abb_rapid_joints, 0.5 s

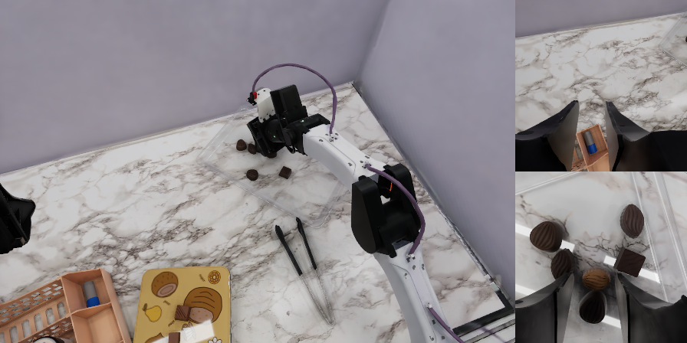R joints 6 151 130 -24 -12 -11, 639 -213 23, 66 27 -70, 36 -93 -2, 43. L joints -6 85 88 -29 5 2, 435 251 336, 89 -17 -42, -19 -98 1, 30. Camera 122 -9 765, 50 -18 -85, -33 -94 0
T_ROB_R: MoveAbsJ [6.5,151.2,129.7,-24.1,-11.8,-10.5], vmax, fine, tool0;
T_ROB_R: g_MoveTo 43.4;
T_ROB_L: MoveAbsJ [-6.5,84.6,88.5,-28.5,4.6,1.6], vmax, fine, tool0;
T_ROB_L: g_MoveTo 30.0;

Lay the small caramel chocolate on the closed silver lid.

T_ROB_R: MoveAbsJ [6.4,149.4,129.3,-24.8,-11.8,-10.6], vmax, fine, tool0;
T_ROB_R: g_MoveTo 14.8;
